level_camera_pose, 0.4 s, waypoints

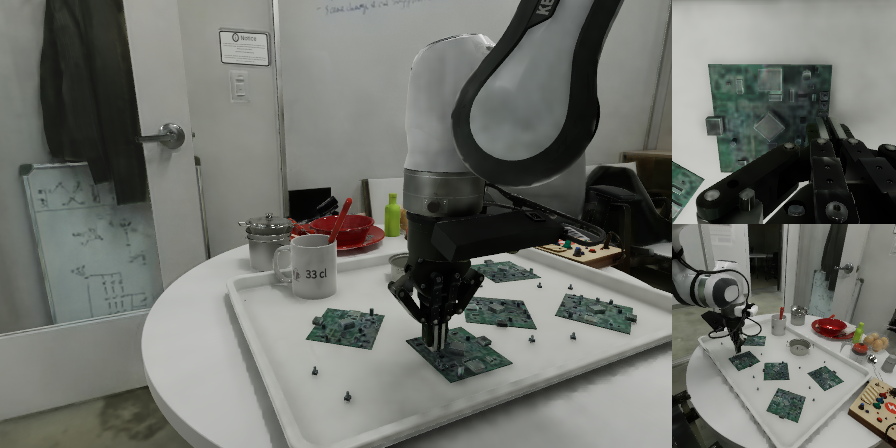R 119 266 444, 1 100 0, -93 1 -37, 1. Camera 305, 0 25 97, 100 2 0
R530567361501600500407501463001

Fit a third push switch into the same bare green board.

R529567362500600500407500463000
